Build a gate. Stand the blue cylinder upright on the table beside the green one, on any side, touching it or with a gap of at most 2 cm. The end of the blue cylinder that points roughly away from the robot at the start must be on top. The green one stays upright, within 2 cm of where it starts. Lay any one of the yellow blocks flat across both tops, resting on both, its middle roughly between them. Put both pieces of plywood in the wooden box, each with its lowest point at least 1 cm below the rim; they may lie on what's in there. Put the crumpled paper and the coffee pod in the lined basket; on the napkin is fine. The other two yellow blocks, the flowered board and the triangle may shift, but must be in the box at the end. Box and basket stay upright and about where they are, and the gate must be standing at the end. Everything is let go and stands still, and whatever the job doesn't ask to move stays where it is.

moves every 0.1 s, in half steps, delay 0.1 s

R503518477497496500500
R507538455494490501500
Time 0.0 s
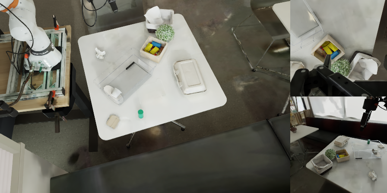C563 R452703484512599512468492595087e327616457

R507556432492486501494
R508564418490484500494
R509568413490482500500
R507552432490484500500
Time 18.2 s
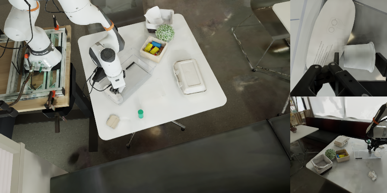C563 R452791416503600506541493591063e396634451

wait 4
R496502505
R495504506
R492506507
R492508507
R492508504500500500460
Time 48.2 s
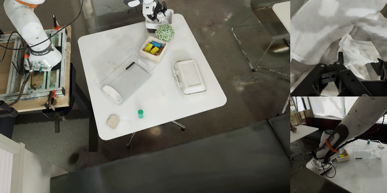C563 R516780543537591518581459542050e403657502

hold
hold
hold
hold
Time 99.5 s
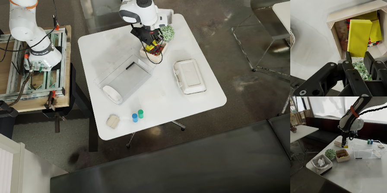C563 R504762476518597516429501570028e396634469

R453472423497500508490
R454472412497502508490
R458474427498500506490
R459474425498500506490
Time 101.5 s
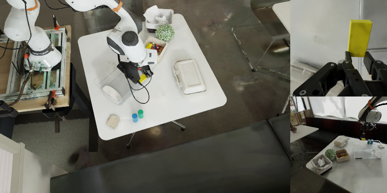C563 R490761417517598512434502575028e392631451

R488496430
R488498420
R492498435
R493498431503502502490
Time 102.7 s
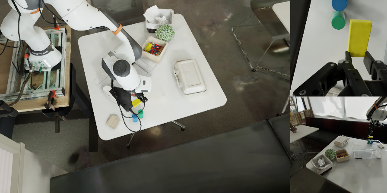C563 R484765384518598511438502578028e395637439

R504532455
R510530475
R513528490
R516524495
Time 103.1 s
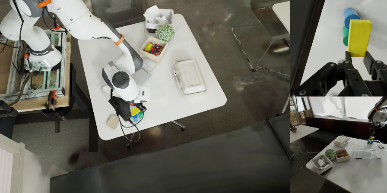C563 R483772376517598511438502578028e399642435

R516522495
R515516494
R513512493
R513510493
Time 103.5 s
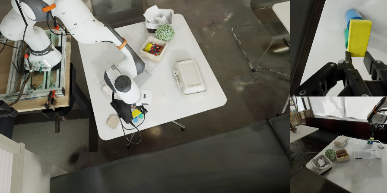C563 R483777376516598512438501578028e401645433

R512506494
R511504496
R511504496
R509500502
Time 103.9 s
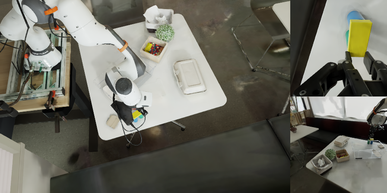C563 R484779375516598513438500578028e402647433

R506496505
R506494505
R506494505
R506494505
R506494505
R506494505
R505494504
R503494502
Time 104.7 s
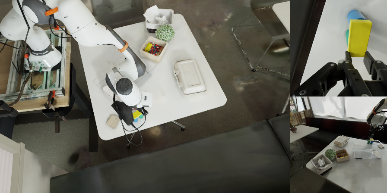C563 R484779376516598513437500578028e402647432

R500494500
R501494498
R501494498
R500494500
R497496500
R497498500
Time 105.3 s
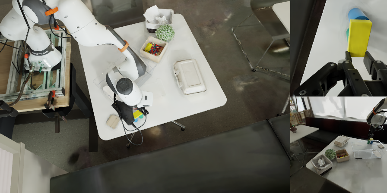C563 R485779376517598513437500578028e402647432

R497498500
R497498500
R497498500
R497498500
R497498500500502500528
R497498500500502500528
R497498500500502500528
R496498502500502500527
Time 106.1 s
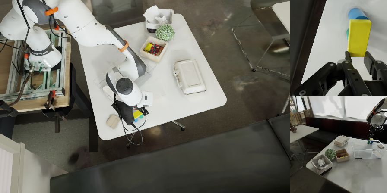C563 R485778375517598513438500578039e402647432

R496500502500502500517
R496500502500500500507
R496500502
R496500502
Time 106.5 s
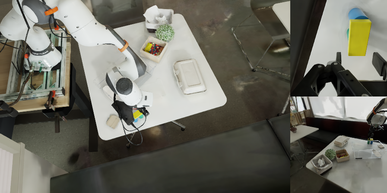C563 R485778375517598513438500579055e402647432

R496500502
hold
hold
hold
hold
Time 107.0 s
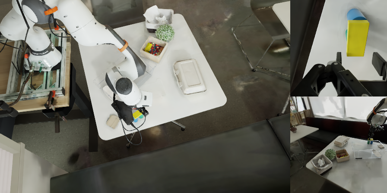C563 R484778376517598513439500579055e402647433

R499482504
R497462508
R491444508
R485430509498496503500
R458432503495490506508
R434440494493486509508
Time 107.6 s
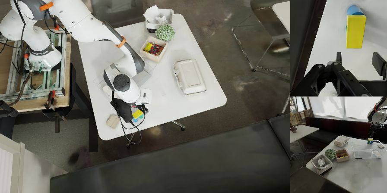C563 R484771376519597512438502579057e399643434

R426456491494486511506
R413472486494484511508
R406484481491480511508
R400490476491478511506
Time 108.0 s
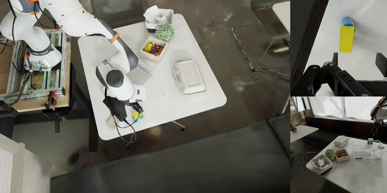C563 R473764373515598510434502575072e393636436

R426494481493482509500
R427502477492482507516
R426510471491480508516
R417518464489478507513
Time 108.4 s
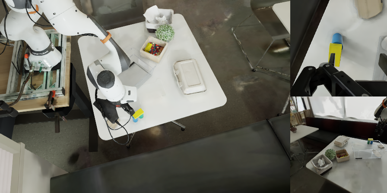C563 R463764371511599509430501571080e389633436

R419538460488478509500
R428554462488476509500
R439564465487476510500
R456576471487476510500
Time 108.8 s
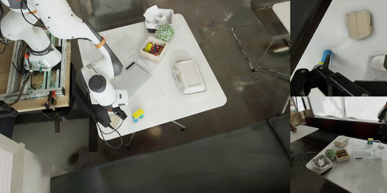C563 R450770366506600507423500564087e388633434

R472580474488478509500
R486578476489480507500
R496570479491482505500
R501560483492484504500
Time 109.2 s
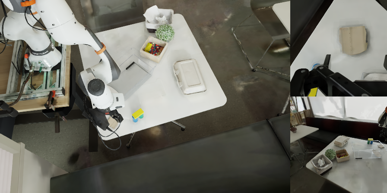C563 R445780365502600504419500559087e391636433

R505548484492486504500
R507540485493488502500
R508534486493490502500
R508526486496490502500
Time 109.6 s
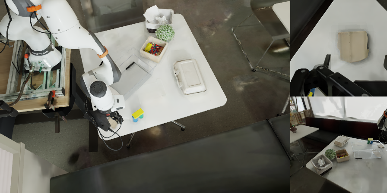C563 R444785365501600502417500556087e393639431

R507524488496490502500
R507522488496490502500
R505518491494492501500
R502516494494492501500
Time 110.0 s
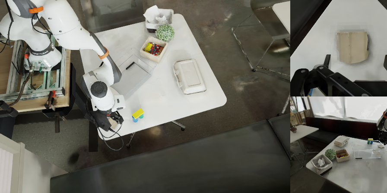C563 R444786366500600502417499555087e394639431

R501514496494492501500
R502512494496494502500
R506510492497494500500
R507508491497494500500
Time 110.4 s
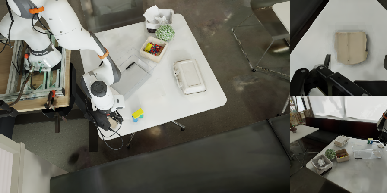C563 R443787367500600502417499555087e394640431

R507508491497494500500
R507508491497494500500
R507508491497494500500
R506508489
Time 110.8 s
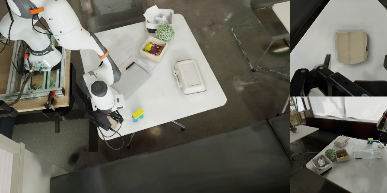C563 R444787367500600501416500554087e394640431

R505506491
R503504492
R505502494
R505502496
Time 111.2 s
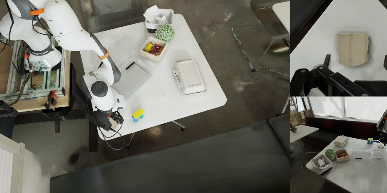C563 R444788366500600500415500553087e394640430

hold
hold
hold
hold
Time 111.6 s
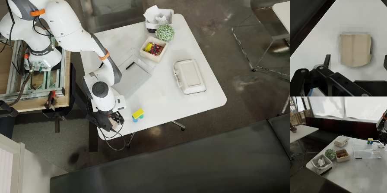C563 R444788365500600500415500552087e395641430

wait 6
R500514500500498500500
R501528498500496500500
R502532497
R505536494
R506534492
R508530493
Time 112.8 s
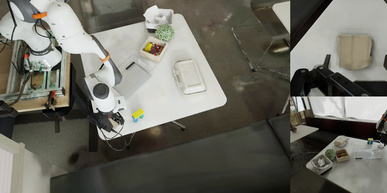C563 R444792366499600501414499551087e396643429

R508526493
R508524493
R506520495
R506518495
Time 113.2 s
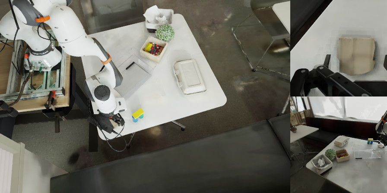C563 R444796366499600501414498551087e397645427

R504512501
R501508506
R502504504
R502504504
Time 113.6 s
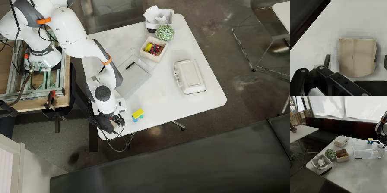C563 R444797366499600501414498551087e398646427

hold
hold
hold
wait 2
R498502503
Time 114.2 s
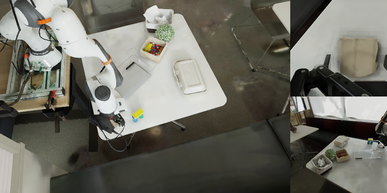C563 R444797366500600500414499551087e398646427

hold
hold
hold
hold
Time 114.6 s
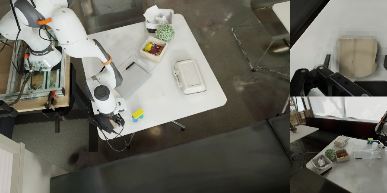C563 R444798366500600500414500551087e398646427

hold
R500496500500498500460
R500496500500498500460
R500496500500498500460
R500496500500500500460
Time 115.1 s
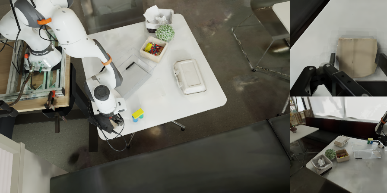C563 R444798366500600500414500550066e398646427

R499498502500500500460
R499498502500500500460
R499498502500500500460
hold
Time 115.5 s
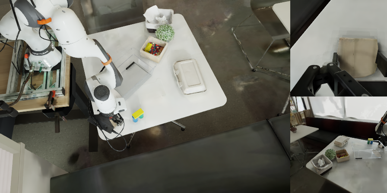C563 R444797366500600500414500550066e398645427

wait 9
R498476503
R494452508
R490408513
R487370517
R481344521
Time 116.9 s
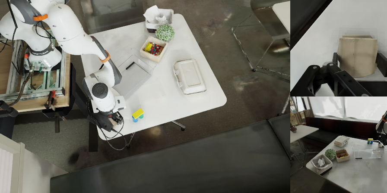C563 R445789366502600499413502549066e393640430

R482330527504504505490
R491350544504506505490
R500376558504506505490
R516424578502506507490
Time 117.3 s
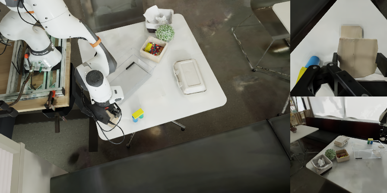C563 R445769368503600499413503549066e384630436

R524462590502504507490
R532486593501504508490
R533498591501506508490
R536500591499506507490
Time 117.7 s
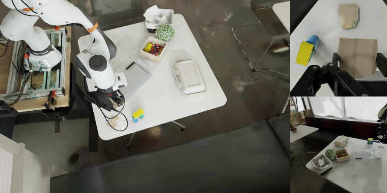C563 R451761382503600500413502549066e379625443

R537498589499506507490
R527496566499504504490
R528496565499504504490
R529496568499506504490
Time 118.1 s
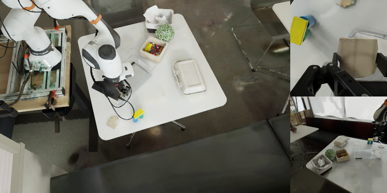C563 R456762394502600501413501549066e379624447

R534496577498506503490
R528496565496506505490
R530496569496504505490
R532496570498506503490
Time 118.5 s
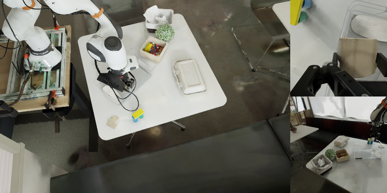C563 R461761405501600501413501550066e380624450

R536496578498506503490
R529498563498506503490
R530498566498504503490
R531498567498504503490
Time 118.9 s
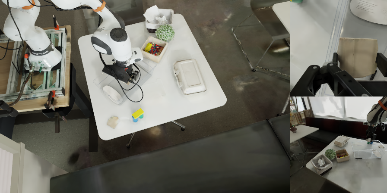C563 R466761416501600502414500550066e380623452

R537498577495506504490
R532498563495506504490
R538496565495506504490
R543496566496506502490
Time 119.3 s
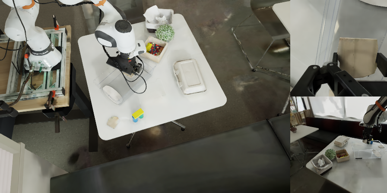C563 R470761428501600502414500550066e381623455

R548496572496506502490
R540500559498504503490
R544502561496504505490
R544506564496504505490
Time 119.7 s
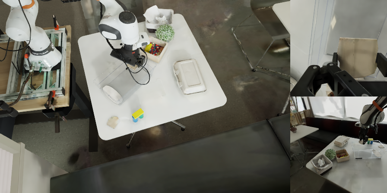C563 R475760439503600502414501550066e382624458

R549508574495506506490
R544510561495506506490
R544512564495506506490
R545512565495506509490
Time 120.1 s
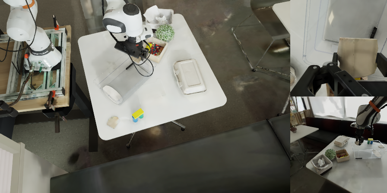C563 R480760450504600502414502551066e384625461

R549510574495506509490
R545510560495504509490
R545510563495504506490
R545512565494504508490
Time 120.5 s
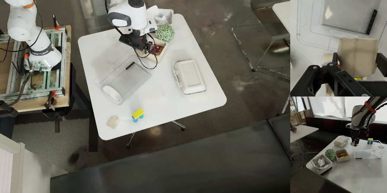C563 R484759460503600502414501551066e386626463

R548512575494506508490
R542512563494506508490
R545514565494506508490
R547516567494506508490
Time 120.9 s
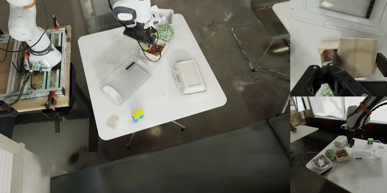C563 R489759472503600503414501551066e389628467

R552516576494506508490
R543516556494504508490
R545538550492504507490
R548558542492504507490
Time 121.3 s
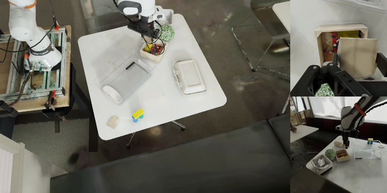C563 R494760482503600503414501551066e393631470

R543558533492506507490
R547576521494506505490
R550588511494506505490
R550592504495504504490
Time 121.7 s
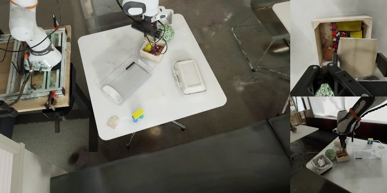C563 R498767486501600502414500552066e399637472

R548594500496504502490
R544590499496504502490
R536570500496506502490
R531560499
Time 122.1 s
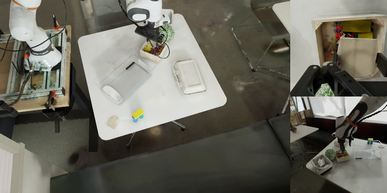C563 R501778486500600501415499552066e405643473

R527552501
R524548501
R522546502
R520544500
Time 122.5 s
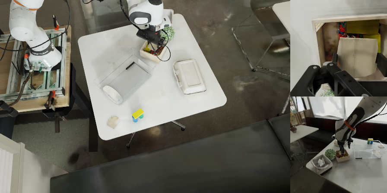C563 R502783486500600501415499552066e408647474

R519538502
R519534502
R516532502
R512528501
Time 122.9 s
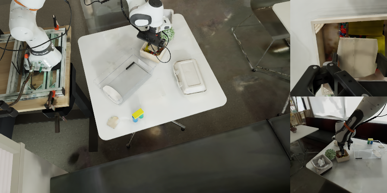C563 R503785485500600501415499552066e409649474

R504524501
R504522501
R504520501
R504520501
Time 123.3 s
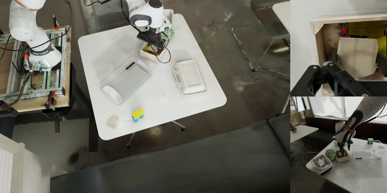C563 R503786485500600501415499552066e410649474

R504518501
R504518501
R506512502
R509506502
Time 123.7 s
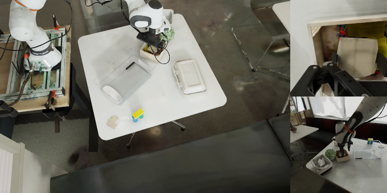C563 R502788485499600501416499554066e410650474

R509500502
R507498501
hold
hold
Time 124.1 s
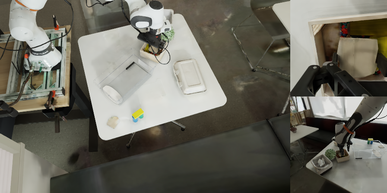C563 R504789486500600501416500554066e411651474

R496498499
R496500499
R496500499
R494500498
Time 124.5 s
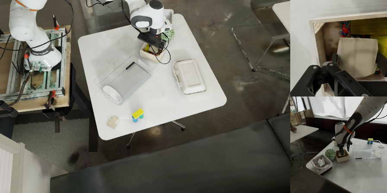C563 R504789486500600500416500554066e411651474

R495498496
R495498496
R495498496
R495498496500500500514
R497498498500500500510
R497498498500500500510
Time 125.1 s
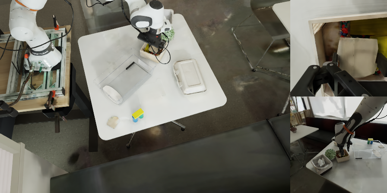C563 R504789486500600500416500554072e411651474

hold
hold
hold
hold
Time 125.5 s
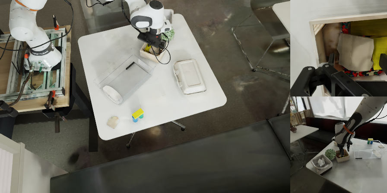C563 R503789486500600500416500554076e410650474

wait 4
R493472499
R487448500
R484418495
R479400491
R467392462
R456394433
